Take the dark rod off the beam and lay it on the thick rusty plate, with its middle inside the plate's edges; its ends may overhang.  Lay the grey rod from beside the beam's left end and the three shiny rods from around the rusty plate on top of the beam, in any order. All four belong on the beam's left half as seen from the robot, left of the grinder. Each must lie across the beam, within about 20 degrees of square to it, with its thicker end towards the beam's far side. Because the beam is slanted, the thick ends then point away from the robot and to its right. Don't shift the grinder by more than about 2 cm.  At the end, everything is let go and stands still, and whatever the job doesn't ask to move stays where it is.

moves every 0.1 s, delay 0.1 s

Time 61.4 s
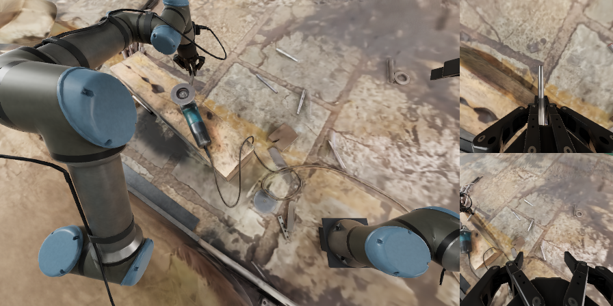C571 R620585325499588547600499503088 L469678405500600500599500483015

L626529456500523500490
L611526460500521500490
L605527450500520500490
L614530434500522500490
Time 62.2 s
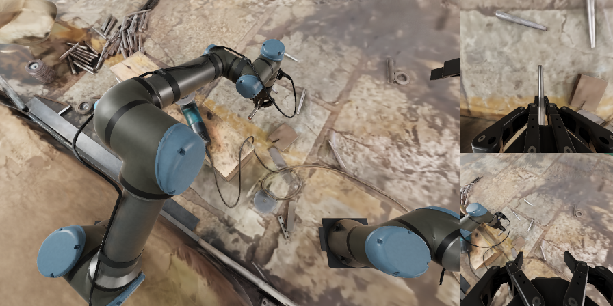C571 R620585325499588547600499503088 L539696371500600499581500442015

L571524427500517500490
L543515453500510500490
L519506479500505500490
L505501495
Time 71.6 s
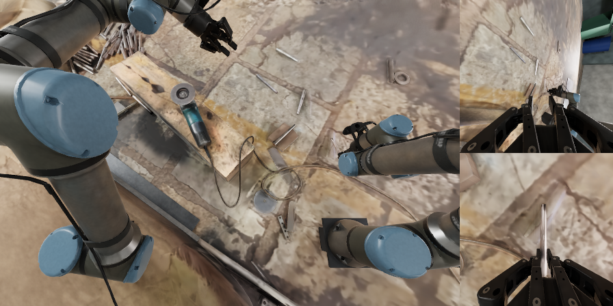C571 R631713318500600500595500531017 L503634397575565488564424490038

hold
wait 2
R499500502
R495499508501497501490
R490498516502493502490
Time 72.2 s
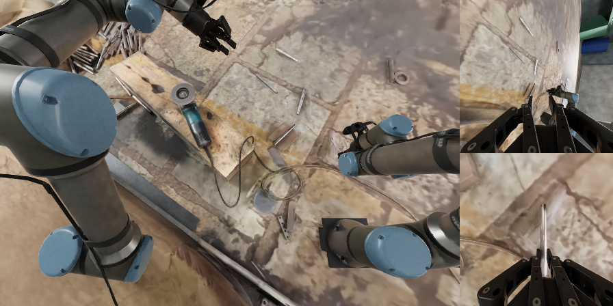C571 R631713319500600500595500531017 L502633397576564487563423490038

R485496525503488503490
R480494533504485504490
R474492540505481505490
R469490546506478506490
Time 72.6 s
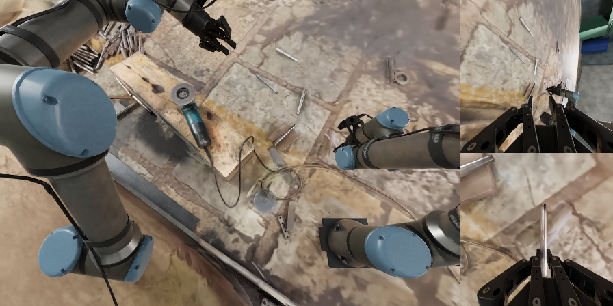C571 R625711328495600504589503545017 L502633397576564487563423490038

R464488550507475506490
R459485554509472507490
R454482556510470507490
R450478558511468507490
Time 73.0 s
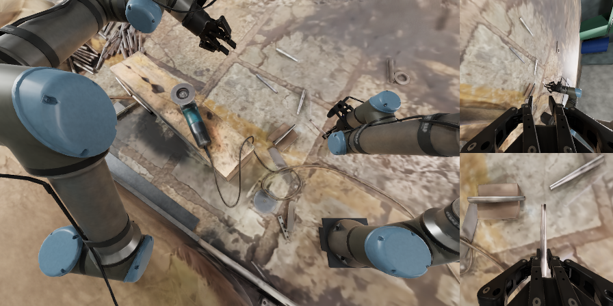C571 R609705349483598511566503575017 L502633397576564487563423490038

R445475558512467507490
R442472558514465507490
R439469557515464506490
R436465555517463506490
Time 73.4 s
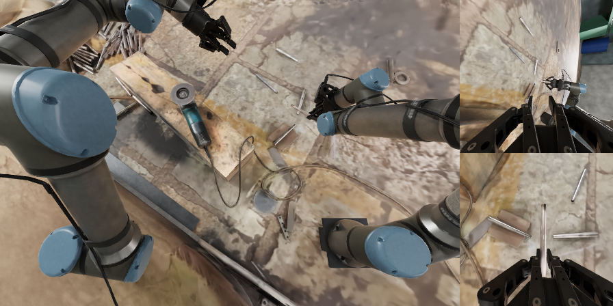C571 R588695370468593517528492596017 L502633397576564487563423490038

R434462551518463506490
R433460547519464506490
R433458543519465505490
R432457538520465505490
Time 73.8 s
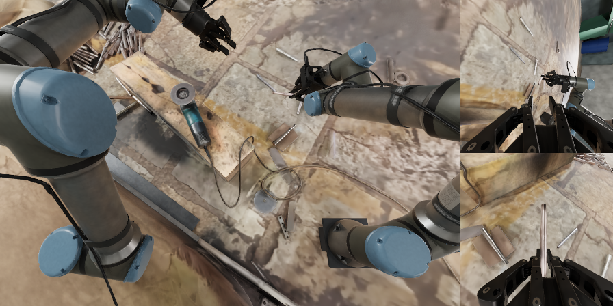C571 R566682386454587520489472595017 L502633397576564487563423490038

R434456534521466505490
R436456529521467505490
R439456525521469504490
R441457520520471504490
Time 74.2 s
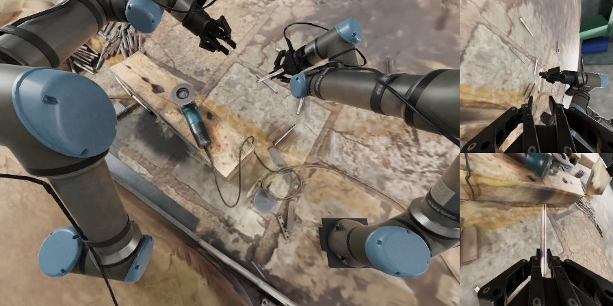C571 R542665398440578519454448572017 L502633397576564487563423490038

R445459516520474504490
R450461512519476504490
R456465509517478503490
R462469507515481503490
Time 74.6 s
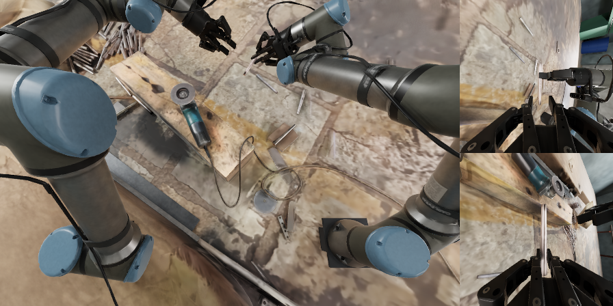C571 R523650404431570516439431538017 L502633397576564487563423490038

R467474505513484503490
R474479503511488503490
R480484502508491502490
R488491501505495501490
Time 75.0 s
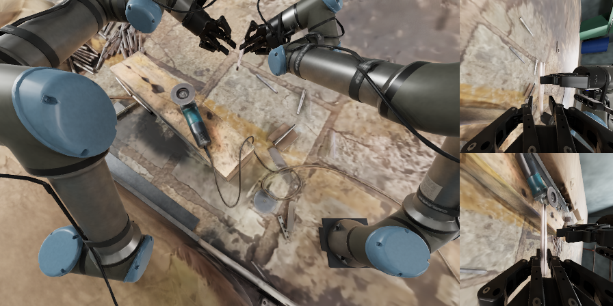C571 R511640405425565513436424515017 L502633397576564487563423490038

R494497501502497500490
hold
hold
hold
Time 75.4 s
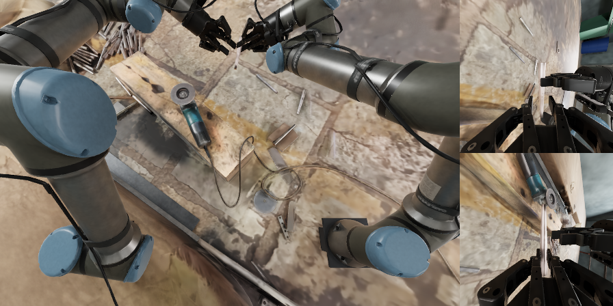C571 R509638405425565512436424510017 L502633397576564487563423490038

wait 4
L503502500
L505504499
L507505499
L505504499
L505504499
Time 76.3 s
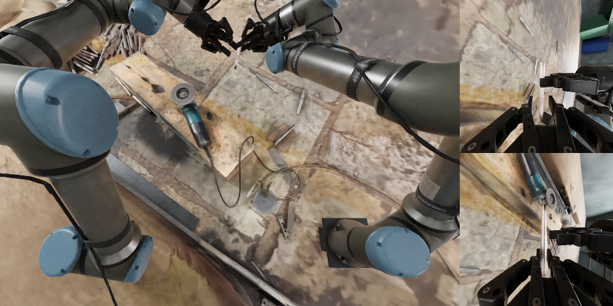C571 R509639405425565512436424510017 L504635396576564487563423490038

L505504499
L505504500
L504503500
L503502500
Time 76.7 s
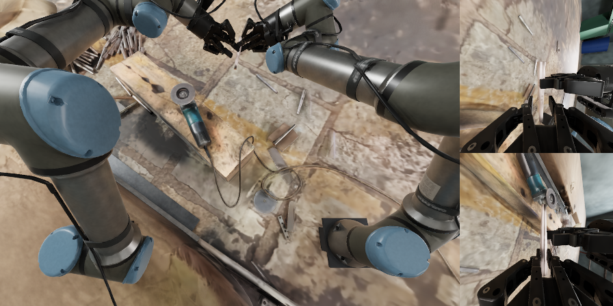C571 R509639405425565512436424510017 L506636396576564487563423490038

L503502500501500500500
L503502500
L503502500
L502502500
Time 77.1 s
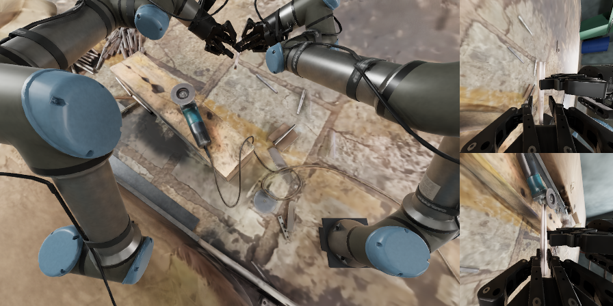C571 R509639405425565512436424510017 L507637396576564488563423489038

L502502500
L502502500
L502502500
L502502500
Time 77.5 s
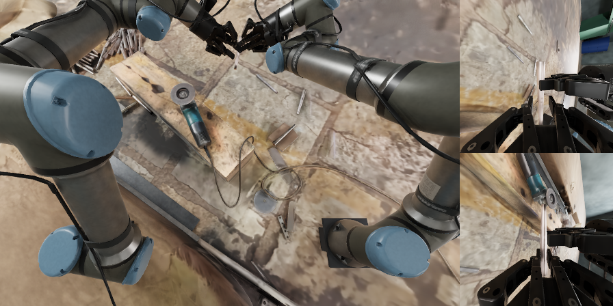C571 R509639405425565512436424510017 L508637396576564488563423489038

L502502500
L502502499
L502502500
L502502500
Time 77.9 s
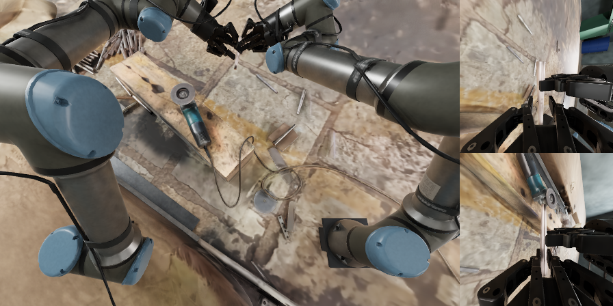C571 R509639405425565512436424510017 L509638396576564488563423489038

L502502500
hold
hold
hold
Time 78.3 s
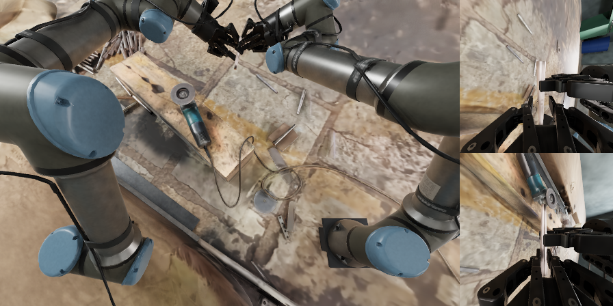C571 R509639405425565512436424510017 L509638396576564488563423489038

hold
hold
L500500500501501500462
L500500500501501500462
L500499500500501500463
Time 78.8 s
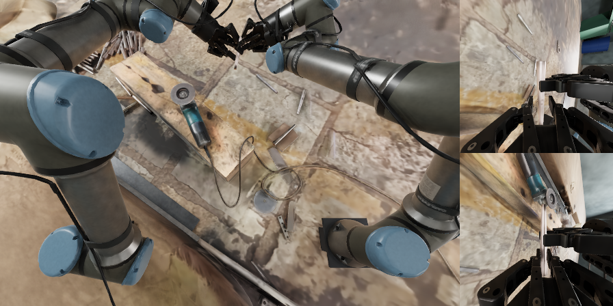C571 R509639405425565512436424510017 L509639395576564488563423488023

L501499501500500500477
L501499501500500500486
L500499501501500500486
L500499500500500500486
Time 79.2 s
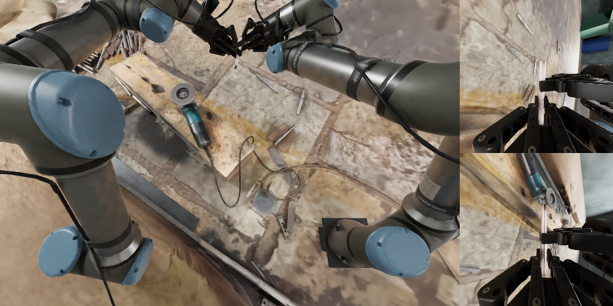C571 R509638406425565512436424510017 L509638396575564488563424488014

hold
R499500499500500500540
R499500499500500500540
R500500499500500500540
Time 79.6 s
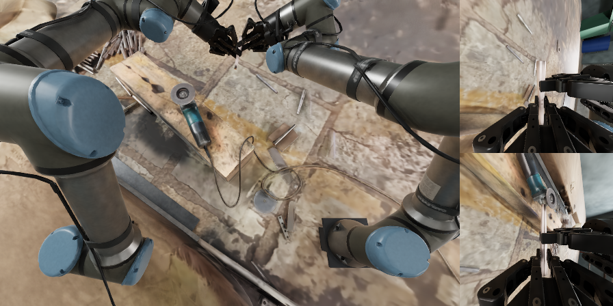C571 R509638405424564512436424510028 L509638396575564487563424488014

R501500500500501500533
R501499501500501500520
R501499501500500500508
hold
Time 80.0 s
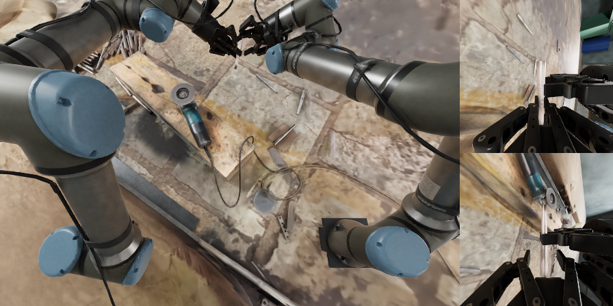C571 R509639405425565512436424511060 L509638396575564488563424488014

hold
hold
L495503503501500501490
L480511510505501504490
L458524521510503509490
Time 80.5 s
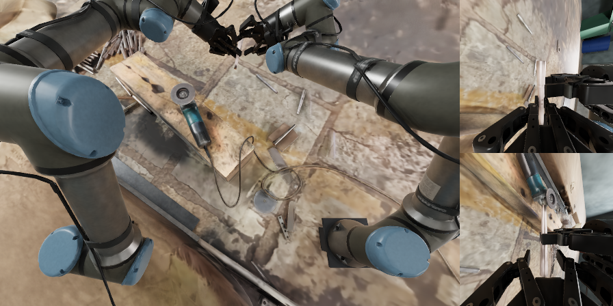C571 R509639405425565512436424510060 L508639396575565488564424488014

L435536531514506513490
L415544537516508517490
L397549540517510521490
L382549538516512524490
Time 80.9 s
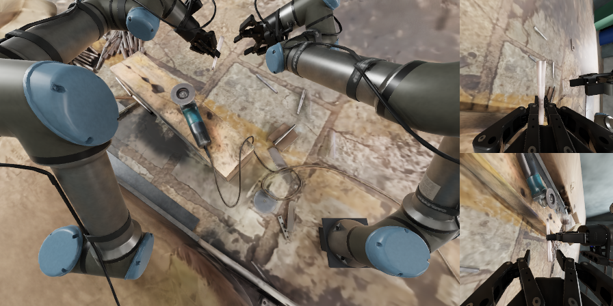C571 R509638405425565512436424510060 L479653409559581497576444467014

L372548534514514526490
L366544527511515527490
L367538520508515527490
L372532512504515525490
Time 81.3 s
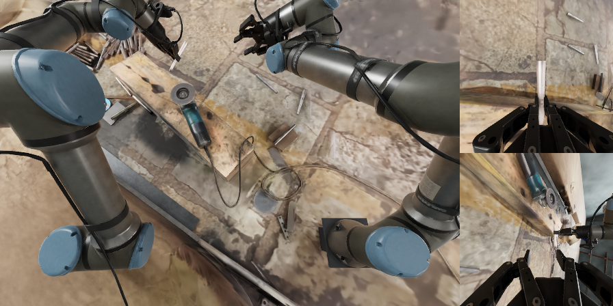C571 R509638405425565512436424510060 L437667419532595502581474448014

L385525505501514522490
L402518500499512519490
L425512498499509514490
L454509497499505509490
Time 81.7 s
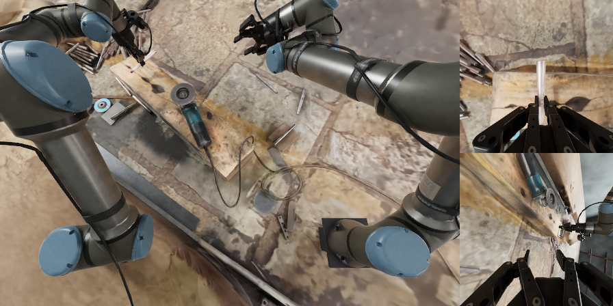C571 R509638405425565512436424510060 L396674420505600501575497434014

L480506498499502504490
L495504499
L499503499
L499503500
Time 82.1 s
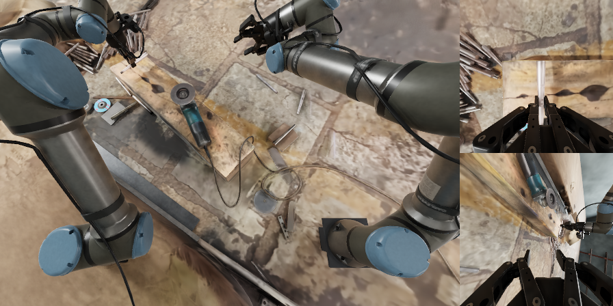C571 R509638405425565512436424510060 L388675420500600500574500432014

L500503499
L500503499
hold
hold
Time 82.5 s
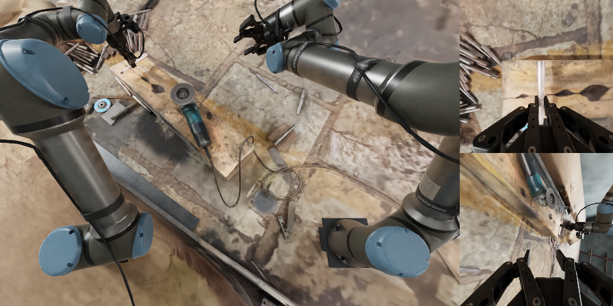C571 R509638405425565512436424510060 L388676420500600500574500432014

R508509504500502498500
R530536513498505491500
R563572522496509481500
R596604524494511471500
R571573514496508479500
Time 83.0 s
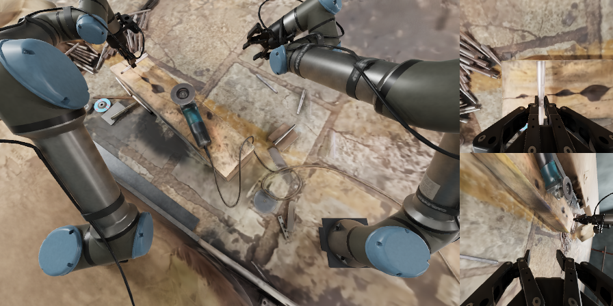C571 R524654411436576515426434517060 L388676420500600500574500432014

R584578506494507476500
R605587496491507471500
R592575495492505475500
R589564486491503477500
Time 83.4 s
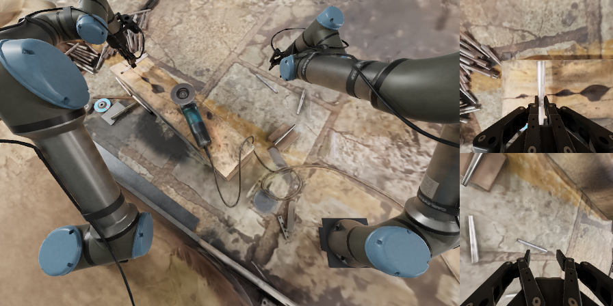C571 R558685414467594513411465529060 L388676420500600500574500432014

R592560479490502477500
R607565472488502473500
R568539478492500483500
R530517488496499492500
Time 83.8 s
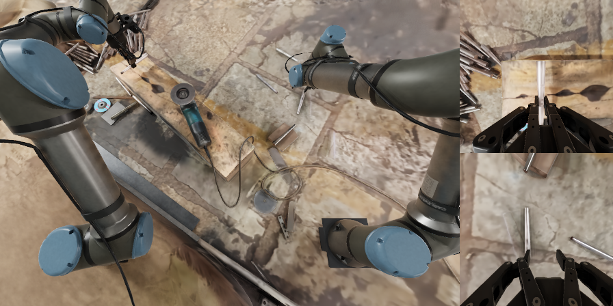C571 R594707406498600501406498534060 L388676420500600500574500432014

R508506496
R500502498
R499502499
R499502499
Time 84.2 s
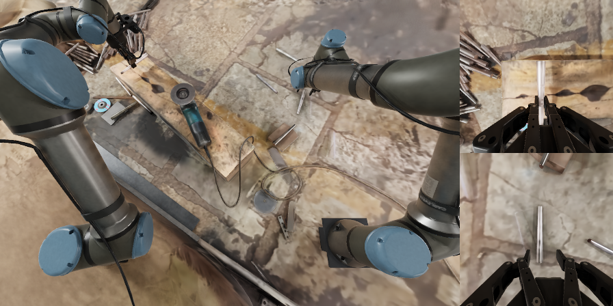C571 R596708405500600500406500533060 L388676420500600500573500432014

R500502499
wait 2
R501504499500501500478 L499503500
R501507499500501500478 L499505500
R502508499500501500480 L499507499
R502507499 L499506499
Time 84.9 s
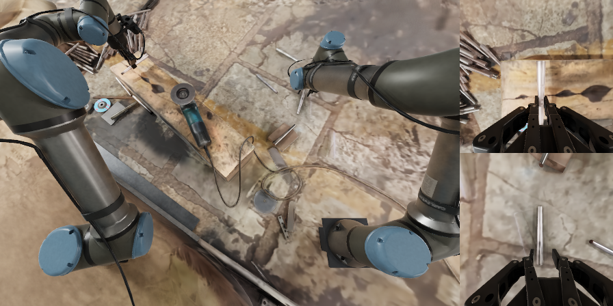C571 R596710405500600500406500534040 L388677420500600500573500432014

R502506499 L499506499
R502506500 L499505499
R502505500 L498505499
R502505500 L498504499
